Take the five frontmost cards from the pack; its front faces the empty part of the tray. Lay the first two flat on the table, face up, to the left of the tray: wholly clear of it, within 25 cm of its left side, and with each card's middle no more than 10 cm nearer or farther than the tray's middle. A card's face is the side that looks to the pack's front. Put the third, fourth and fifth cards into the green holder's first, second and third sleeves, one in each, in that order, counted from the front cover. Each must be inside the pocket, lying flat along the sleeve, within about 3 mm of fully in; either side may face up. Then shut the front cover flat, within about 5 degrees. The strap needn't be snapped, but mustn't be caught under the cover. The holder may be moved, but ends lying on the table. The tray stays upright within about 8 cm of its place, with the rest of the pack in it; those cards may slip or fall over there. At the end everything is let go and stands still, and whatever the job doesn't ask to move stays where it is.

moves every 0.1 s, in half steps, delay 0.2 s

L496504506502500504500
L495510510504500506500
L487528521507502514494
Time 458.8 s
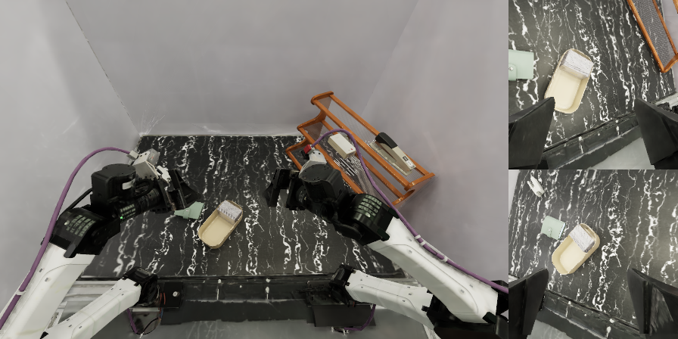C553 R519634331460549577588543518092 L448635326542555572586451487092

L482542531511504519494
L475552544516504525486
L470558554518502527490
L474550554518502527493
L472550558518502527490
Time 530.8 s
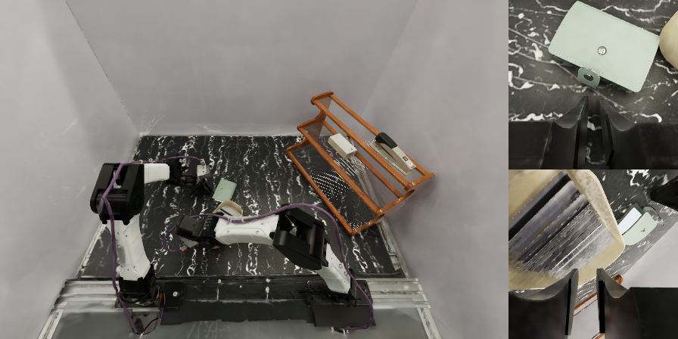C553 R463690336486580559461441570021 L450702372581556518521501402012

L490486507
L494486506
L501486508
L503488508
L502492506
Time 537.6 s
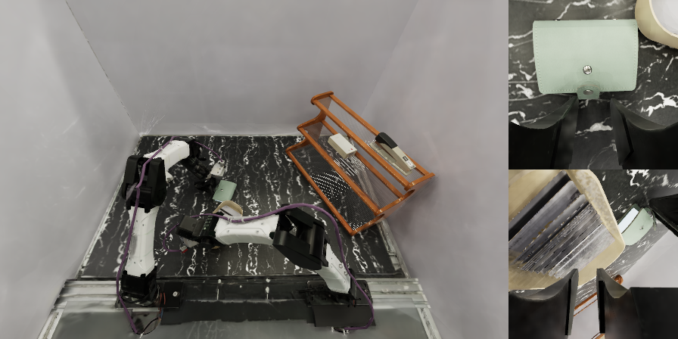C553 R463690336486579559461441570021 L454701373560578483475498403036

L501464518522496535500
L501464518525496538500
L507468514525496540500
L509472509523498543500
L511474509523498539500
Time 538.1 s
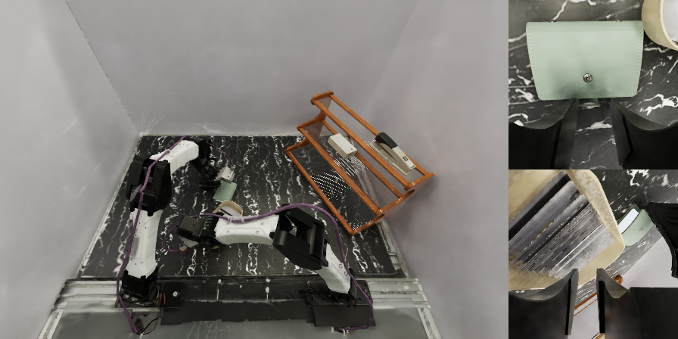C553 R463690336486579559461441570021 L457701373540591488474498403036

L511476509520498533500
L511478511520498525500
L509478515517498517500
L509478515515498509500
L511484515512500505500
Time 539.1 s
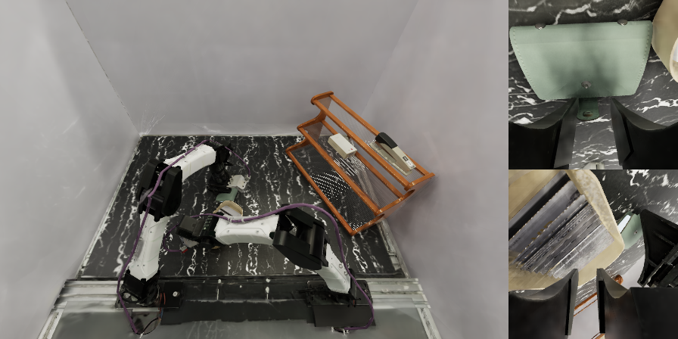C553 R463690336486579559461441570021 L460702372514599497473500404034

L510492501502502496488
L510492499502502496490
L510492499502502496491
L510492499502502496491
L510492499
L510492499
L508492499
L508492499
L506492502
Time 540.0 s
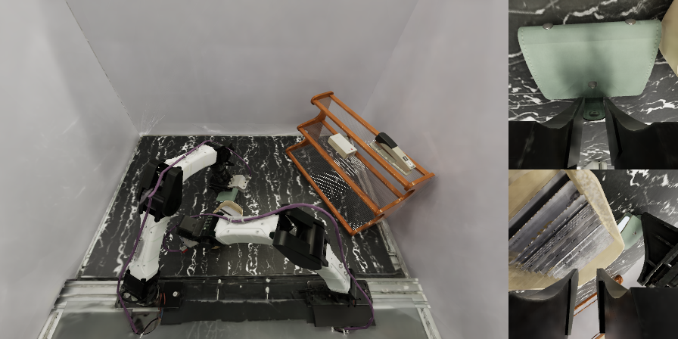C553 R463690336486579559461441570021 L461702373514599499473503404022

L502492502
L500492502
L500494502
L498494502
L496496502
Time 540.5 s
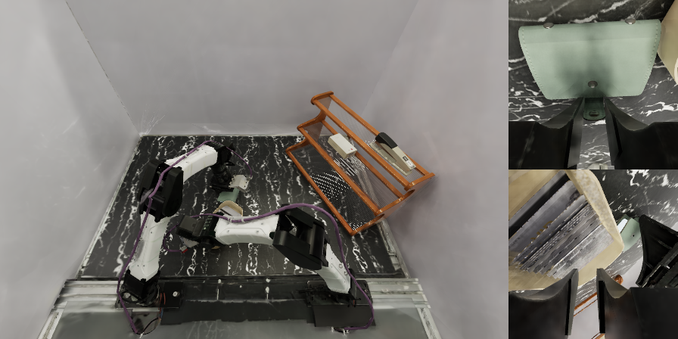C553 R463690336486579559461441570021 L462701372516599498472503404022

L494496502
L494498502
L494500502
L494502502
L494502502
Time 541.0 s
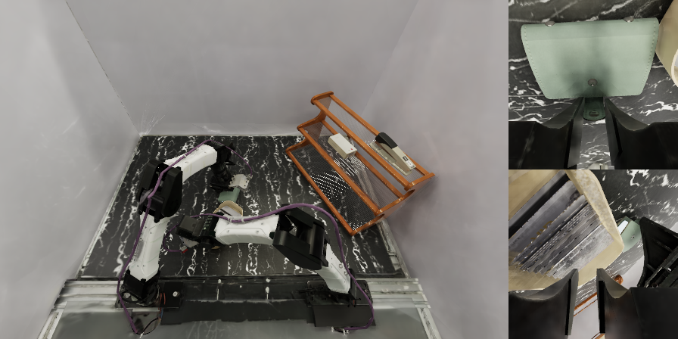C553 R463690336486579559461441570021 L462701372516599499472504404022

L494502502
L494502502
L498500506499494492490
L501500508497488482490
L503498512496482470490
L503492516493476460490
L500488522495472454490
L500486524497470452490
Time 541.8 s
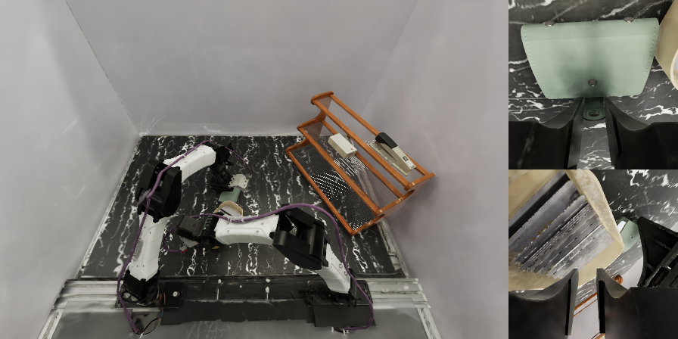C553 R463690336486579559461441570021 L462701372524597497476503403022

L504488522499474450490
L508488522500476448490
L510486521500478446490
L508486524500478444490
L508484526502478444490
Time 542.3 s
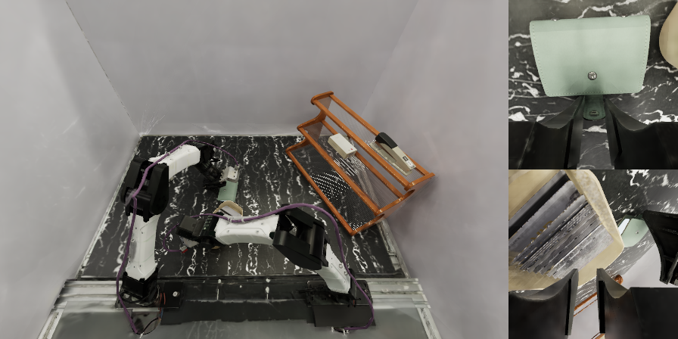C553 R463690336486579559461441570021 L459701373544590499491504400022

L508482528504478444490
L508480528508480443490
L506480530510480443490
L502480524510480445490
L497482520508482447490
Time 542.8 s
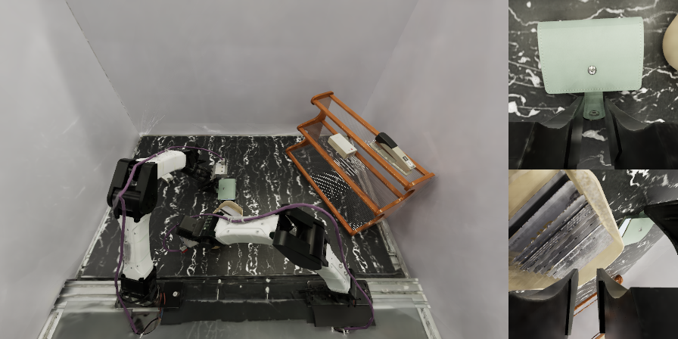C553 R463690336486579559461441570021 L456701374566575506506503400022

L501482520507488459490
L501482518508490465490
L501486514506490470490
L498490506504490468490
L498488506502492472490
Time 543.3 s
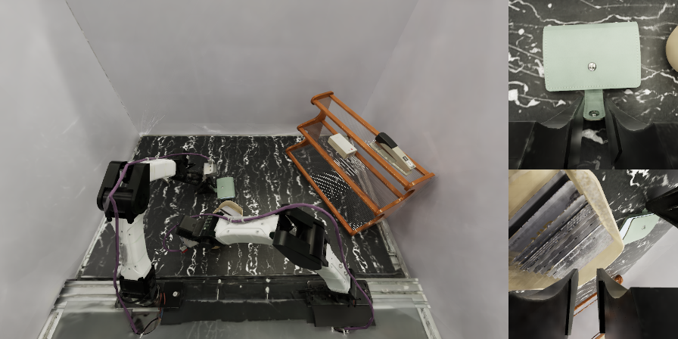C553 R463690336486579559461441570021 L454702374579559515516504401022

L496490506502492474490
L496494502500492476490
L494496500500492476490
L496496502499494482490
L498496504499496486490
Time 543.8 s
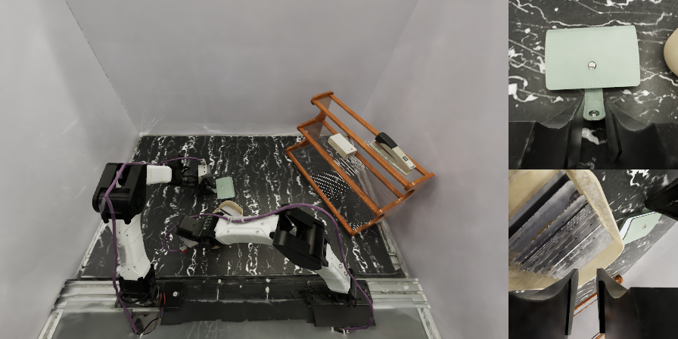C553 R463690336486579559461441570021 L453702374585549520522503402022

L498496504497496490490
L498496504497498492490
L498496504497498492490
L498496504499498492490
L500498504500500494490
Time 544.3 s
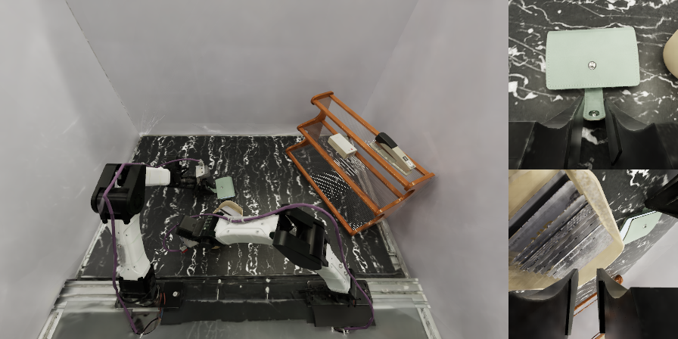C553 R463690336486579559461441570021 L453702374586546522524502403022

hold
hold
L502504498
L502504498
L502506500
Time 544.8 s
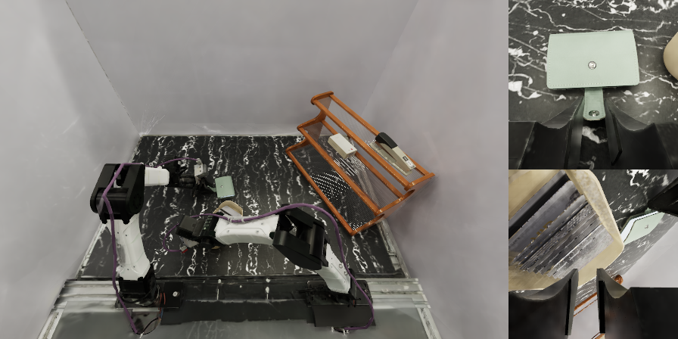C553 R463690336486579559461441570021 L452701374587544523525502403022

L500506500
L500506500498500500514
L500506500
L500504500
L500502502500500502491
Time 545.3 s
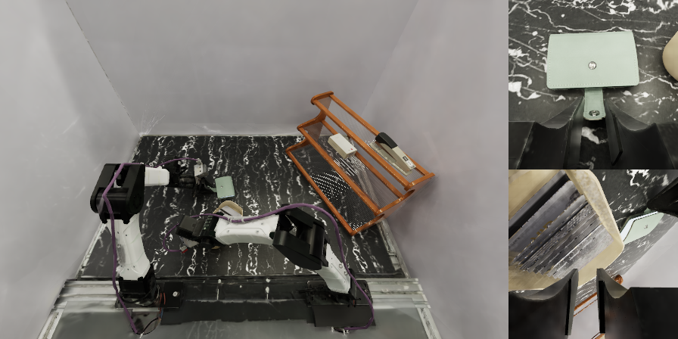C553 R463690336486579559461441570021 L452701374587543522524501403034

L500502502500500502491
L500500502500500502493
hold
hold
hold
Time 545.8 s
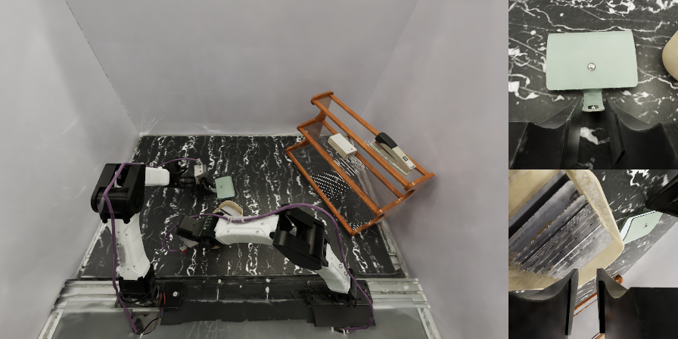C553 R463690336486579559461441570021 L452702374587543522524501403025

L500502500500500502513
L500502498500500500513
L500502498500500500510
hold
hold
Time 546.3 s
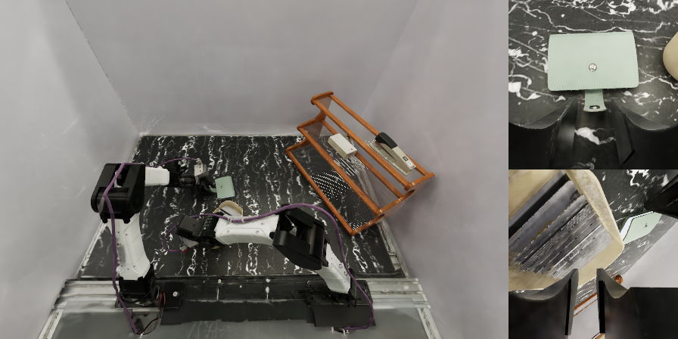C553 R463690336486579559461441570021 L452701374587543522524501403038

hold
L500504496
L500504494496500500500
L495492490494500500500
L493478484490500501500
L489462485484496501500
L485442489480490499500
L484432495472484500500
L482424499464478501500
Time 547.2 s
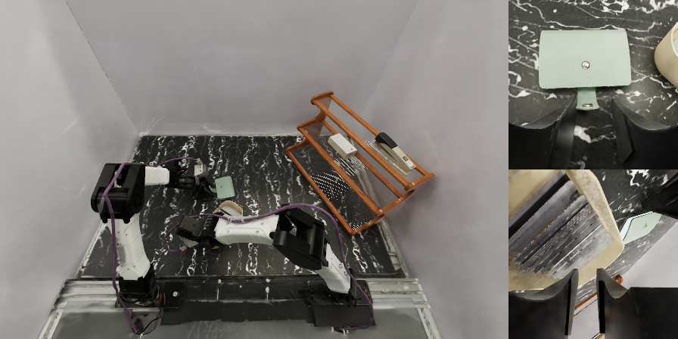C553 R463690336486579559461441570021 L452701371587545519525492403038

L482430501462476501500
L484442497462474501500
L487458491460474501495
L491464493460474503495
L494466496458472503494
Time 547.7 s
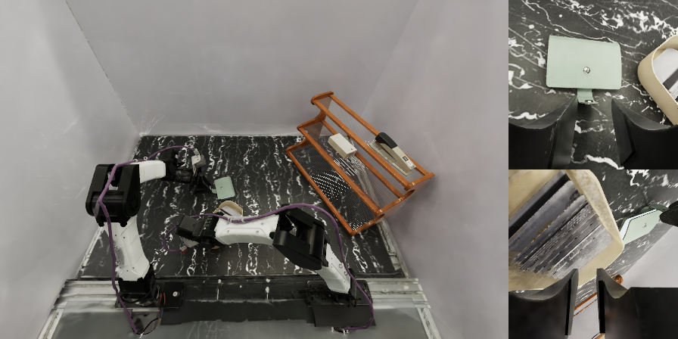C553 R463690336486579559461441570021 L451693371586547518533475409038

L496468496458470503500
L496472496456470501500
L498474496456468501500
L500474496458468501495
L500478496458468503495
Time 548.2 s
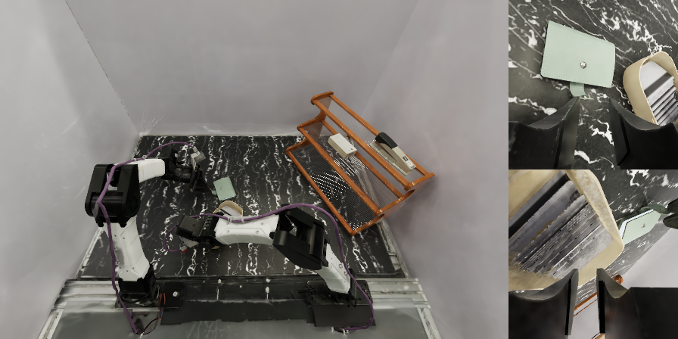C553 R463690336486579559461441570021 L451692370584552517545452425032

L500480496458468503494
L500482496458468503500
L500484496458468503500
L500486496458468503500
L500488498458466503500
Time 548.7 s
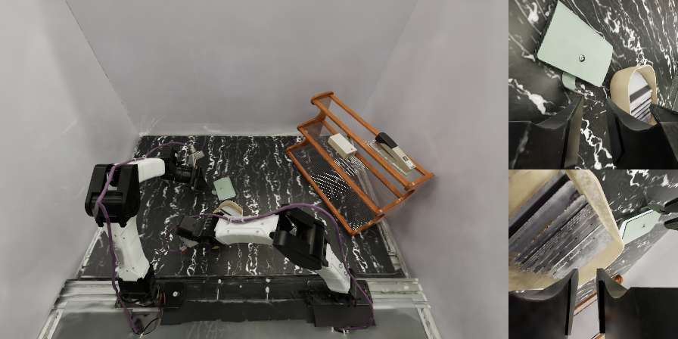C553 R463690336486579559461441570021 L451692368581557516556434450025

L500492500458466503500
L500498500458466501494
L502506500460466501494
L502514500458466501495
L502524500458464503500
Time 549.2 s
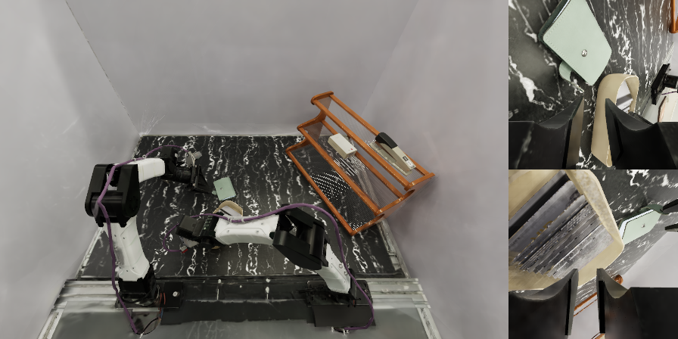C553 R463690336486579559461441570021 L451691368578560516562425479021

L502534500460466503500
L502542498462470503500
L506542500472478504500
L510536501482486503500
L512530501492492505500
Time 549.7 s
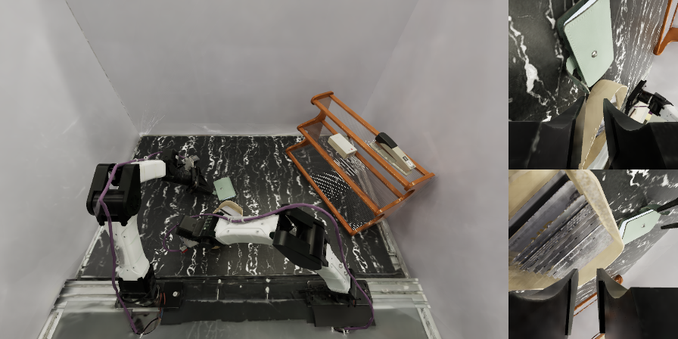C553 R463690336486579559461441570021 L451694368576563515563422508019

L514526501496496504500
L514526499
L514528499
L514528497
L510524497
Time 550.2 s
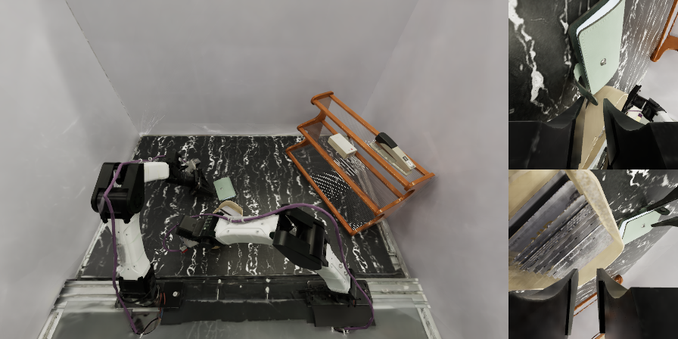C553 R463690336486579559461441570021 L453698368576564514562423515019

L506518498
L502514500
L502514500
L502514500
L502514500
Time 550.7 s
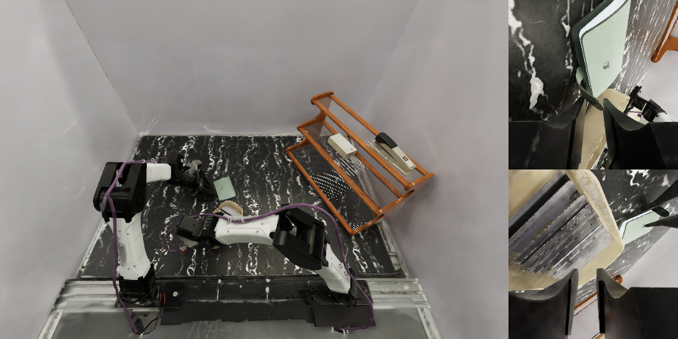C553 R463690336486579559461441570021 L455699368576564514562423515019

L502512498
L500508498
L500504500
hold
hold
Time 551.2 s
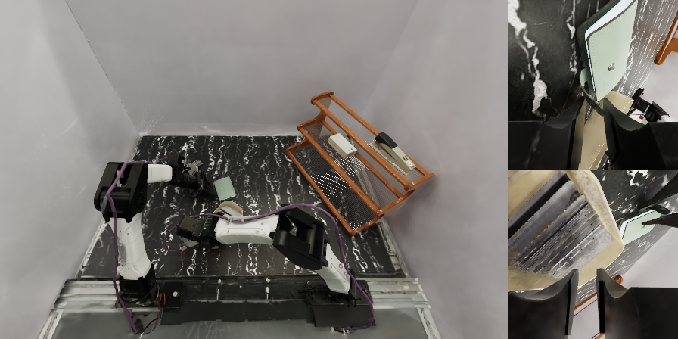C553 R463690336486579559461441570021 L455701368574565515564424515019

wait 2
L489490491
L479482481498502500500
L464476474
L456468469
L449466484504500498500
L448462498508498497500
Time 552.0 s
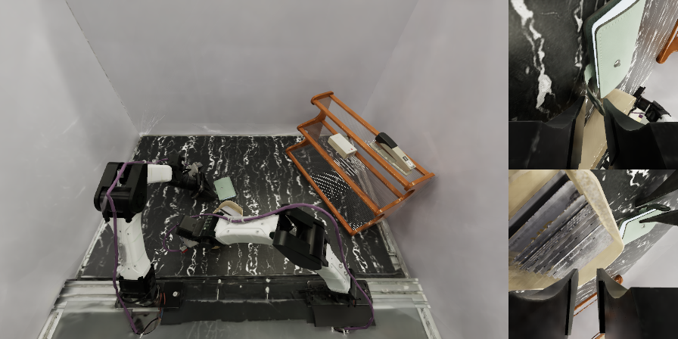C553 R463690336486579559461441570021 L454702366574566513564425517019

L458462525512490499500
L465462545516482499500
L467460566518476499500
L464460585522470500500
L467462572518474501500
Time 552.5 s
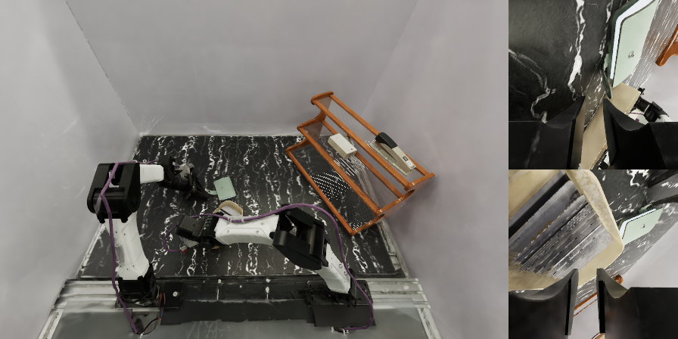C553 R463690336486579559461441570021 L446701367572567516564426521019

L477466566518478503500
L486470559518482503500
L502478552516488501500
L513484545512492501500
L512486533510496501500
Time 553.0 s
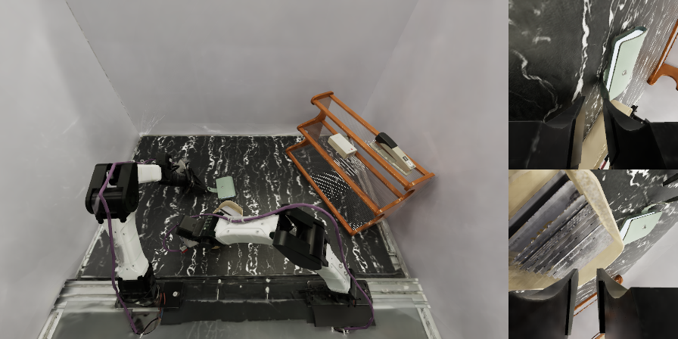C553 R463690336486579559461441570021 L444701375569566528561425525019

L518492527508498501500
L520494525506500502500
L520498525506500500500
L520498523
L518494523506500500500
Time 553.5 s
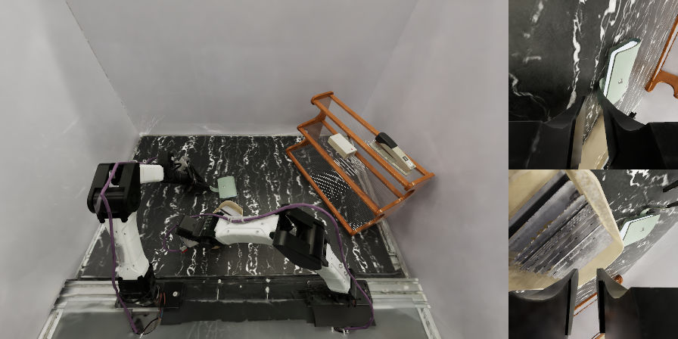C553 R463690336486579559461441570021 L446701378568566531561425525019

L518492523508500501500
L518488525508500501500
L514486525508500501500
L508486524508500499500
L504486524508500499500
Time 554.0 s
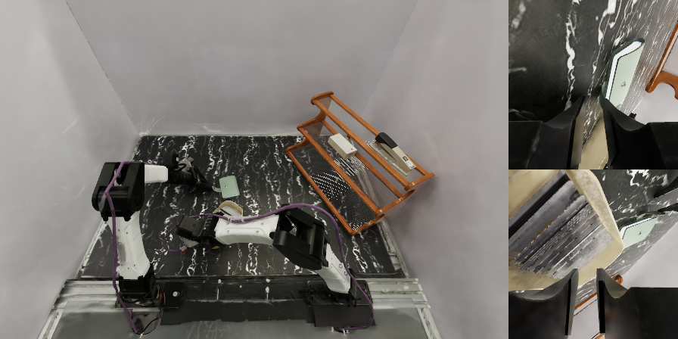C553 R463690336486579559461441570021 L450702378568566530561425526019

L500484524508498499500
L500484524508500499500
L500484522508500501500
L499486520508500501500
L499490510
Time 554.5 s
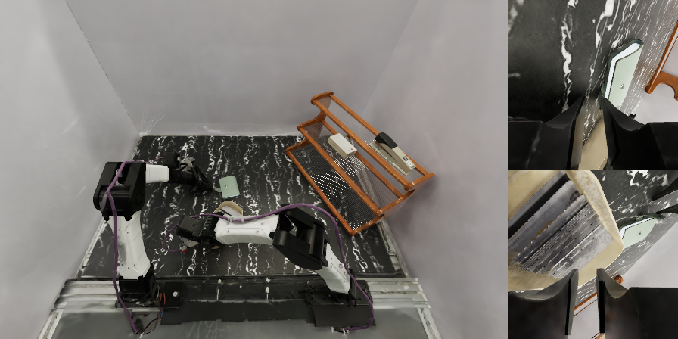C553 R463690336486579559461441570021 L450702380568566531561425525019

L500496504
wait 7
L492496507
L487496513
L481496521
L480502523
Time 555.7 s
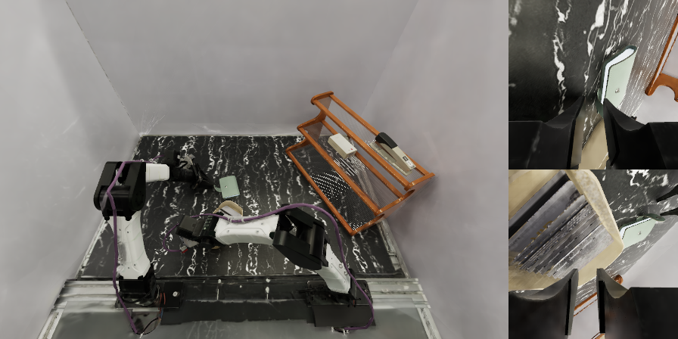C553 R463690336486579559461441570021 L450701381568566533561425523019

L483514509
L484522497492500499500
L493522490492502499500
L503518492494504498500
L506516494494506498500
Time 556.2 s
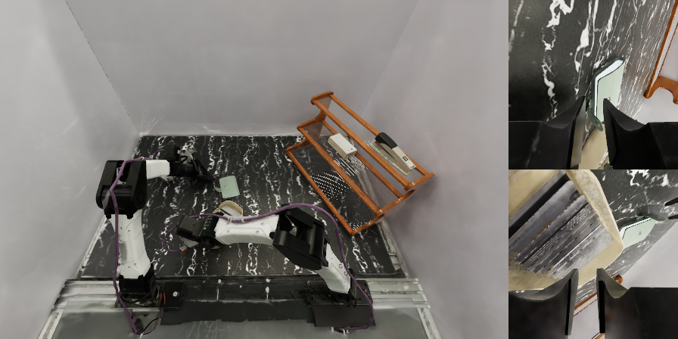C553 R463690336486579559461441570021 L450698386568564535562424520019

L510514495494506500500
L510512497496506500500
L514514495496508500500
L518516493494508500500
L518518493494508500500
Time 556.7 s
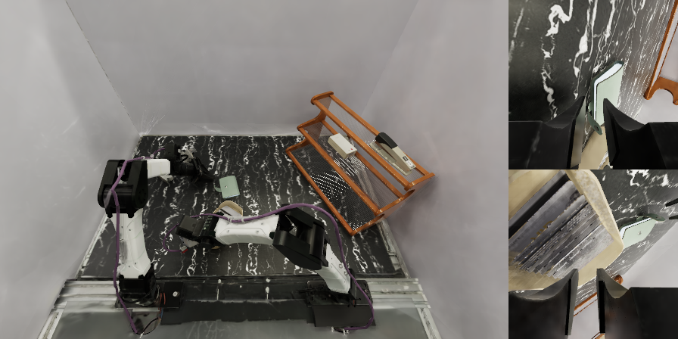C553 R463690336486579559461441570021 L451698388568564535562424519019

L516518493494508500500
L509518491494508500500
L505518490494506500500
L501518488494504500500
L499518486494504500500
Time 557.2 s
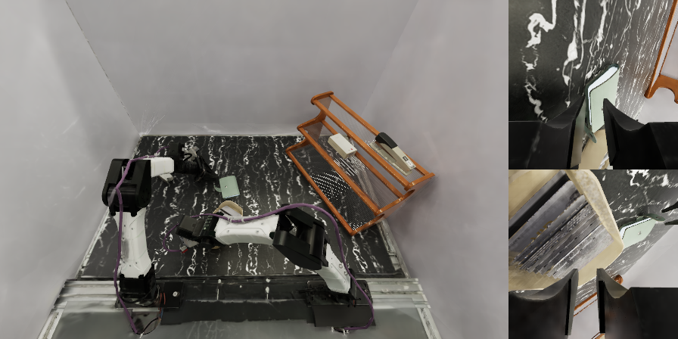C553 R463690336486579559461441570021 L454698390569564534562424517019

L499518486494504500500
L501516486494504500500
L501516486494504500500
L499510490
L502504494
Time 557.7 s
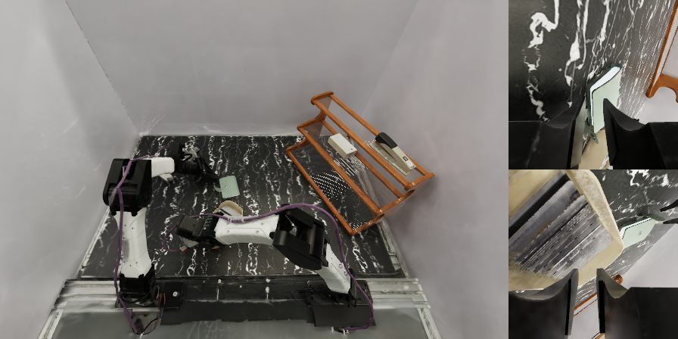C553 R463690336486579559461441570021 L454700389569565532563424517019

hold
L502496500
L502496500
L502496502
L502496502
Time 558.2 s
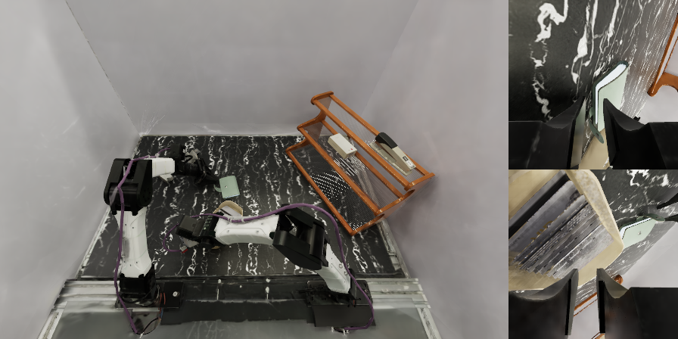C553 R463690336486579559461441570021 L454701388569566530564425518019

L502496502
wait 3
L506498500
L512498497500502498500
L518498495500504498500
L520498495
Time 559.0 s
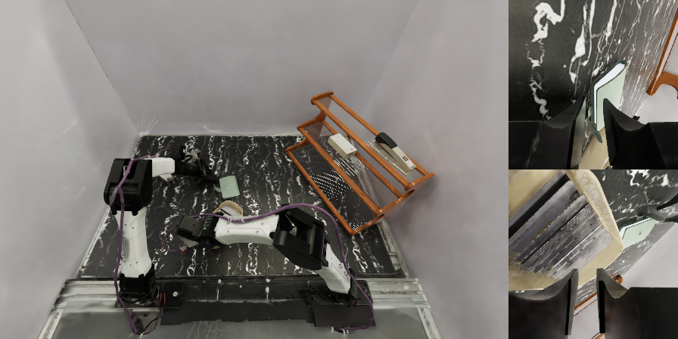C553 R463690336486579559461441570021 L454701388570565530563425518019

L520498495502504500500
L520500495502504500500
L512500497
L506500498500500500500
L500494500
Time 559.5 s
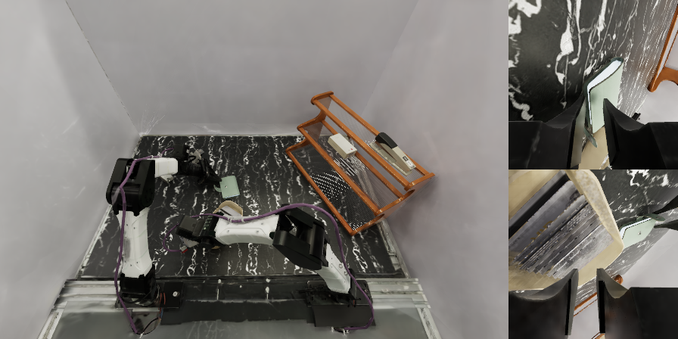C553 R463690336486579559461441570021 L458701386571565528563424516019

L498488500
L498480502
L498472502
L498472504
L498476504
L500474502
L500470502
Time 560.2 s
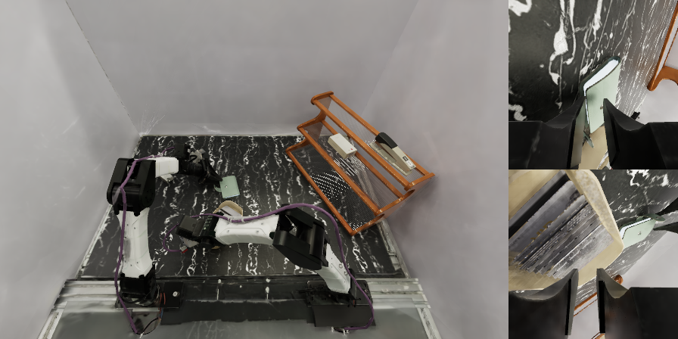C553 R463690336486579559461441570021 L458700386571565527564424516019

L502464504
L504460506
L506456506
L508454505
L506458504
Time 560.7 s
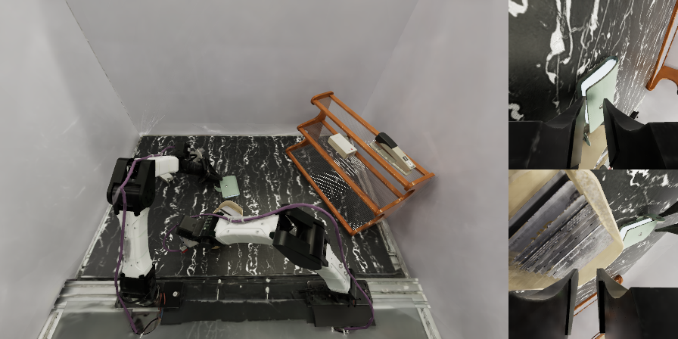C553 R463690336486579559461441570021 L459699387571565526564425516019

L502460504
L500462504
L498464504
L498462504
L498464506506496500500
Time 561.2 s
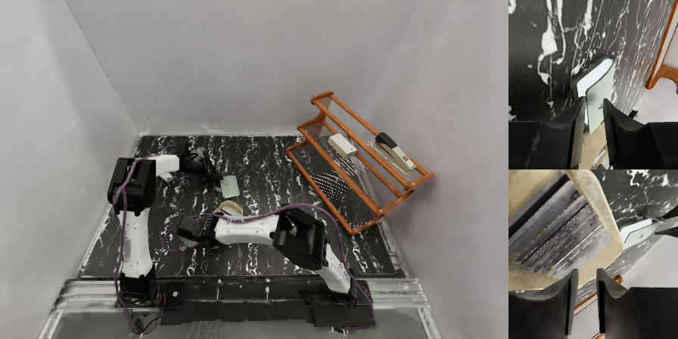C553 R463690336486579559461441570021 L460698387571566525564425516019

L498466506506498500500
L498476506
L498492502
L498506500
L498510498
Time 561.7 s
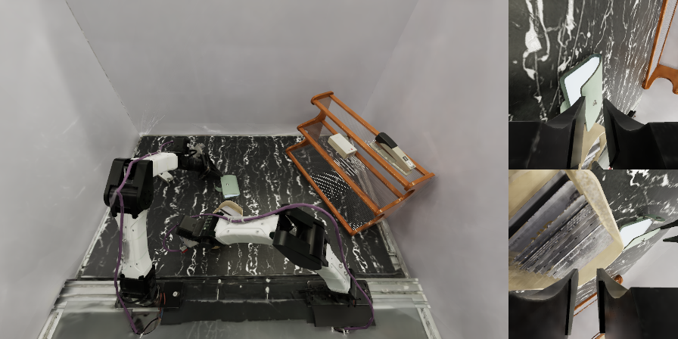C553 R463690336486579559461441570021 L460692387571564528563424514019

L498508498
L498508498
L498508498
L498508498
L498508498
L498508500
L498508500
L484510505498496502490
L471512510500492502490
L467514512500492500485
L465518512500492500493
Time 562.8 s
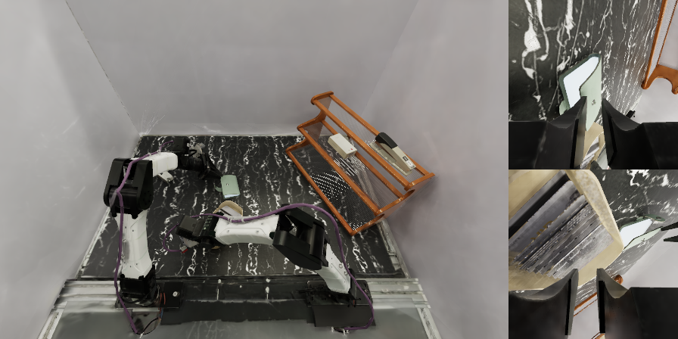C553 R463690336486579559461441570021 L460692387571564528563424514007

L467528514502492500500
L477540512
L486554507
L490570501
L490564495494498500500
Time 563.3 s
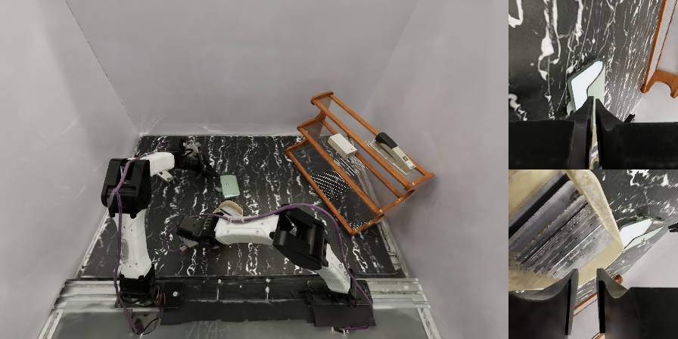C553 R463690336486579559461441570021 L456693390570564531563424515000

L491550493494498500500
L502532494496500500500
L511524491498502500500
L517524489498504500500
L519526487498506500500
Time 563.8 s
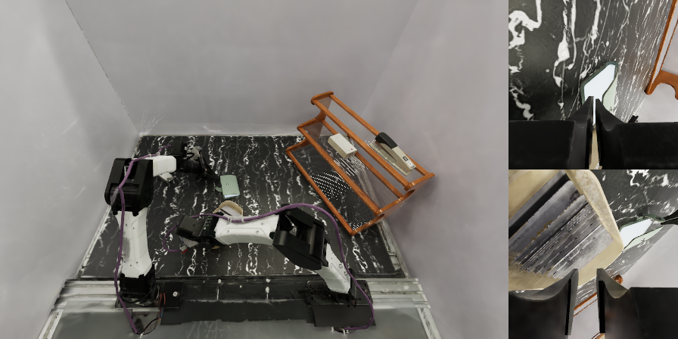C553 R463690336486579559461441570021 L456698389570564530563424516000

L523526486498506500500
L527524484498508500500
L521530487
L511536489
L505538492
L501542490
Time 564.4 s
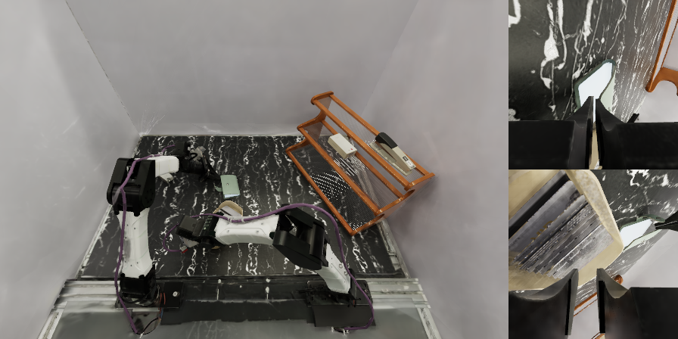C553 R463690336486579559461441570021 L459698388571564529563424514000

L497544488496500500500
L495544488
L497540490
L498536494
L500532494
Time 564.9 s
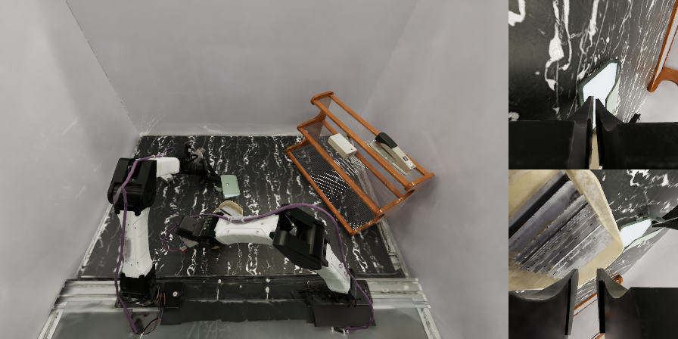C553 R463690336486579559461441570021 L459700387571564528563424514000

L498530494
L498530494
L498530494
L499526492
L499516492
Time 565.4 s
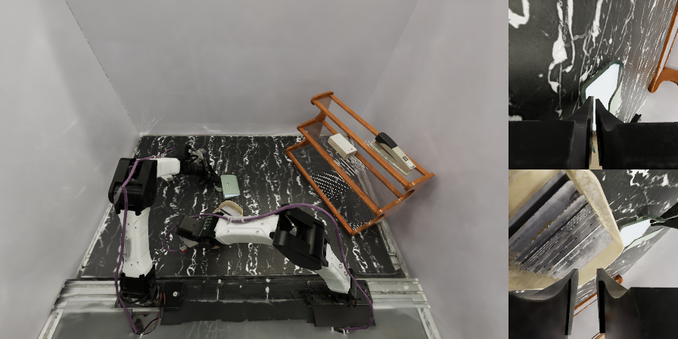C553 R463690336486579559461441570021 L459702387571564528563424514000

L500506496
L498504498
L500504498
L500504498
L500504498
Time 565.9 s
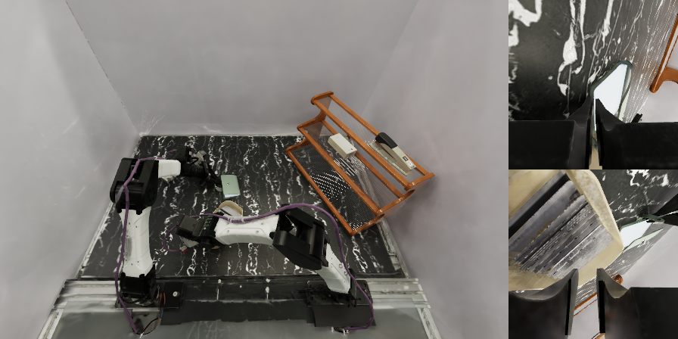C553 R463690336486579559461441570021 L459704387571564528563424515000

L498504498
L498504498
L500504498
L500504498
L500504498
L498504498
L498500500
L496494500496500502500
L496488504
L497482510498500502500
L497480510
L499480512
L509480509502502500500
L518480505504504500500
L523480506504506500500
L523478508506506500500
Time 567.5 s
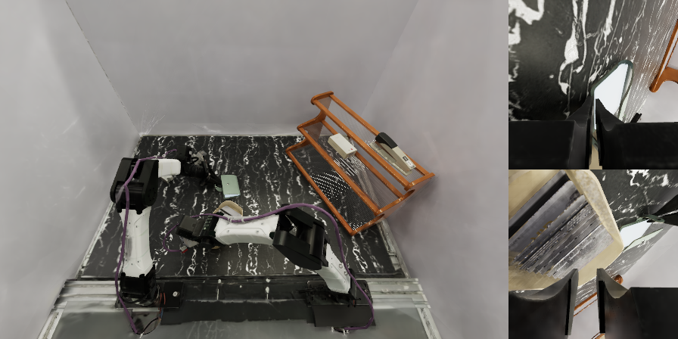C553 R463690336486579559461441570021 L459704387571565526563424516000

L523484508506502500500
L521492509508500499500
L516498505506498500500
L514506501504496500500
L512508497
L512506493498496502500
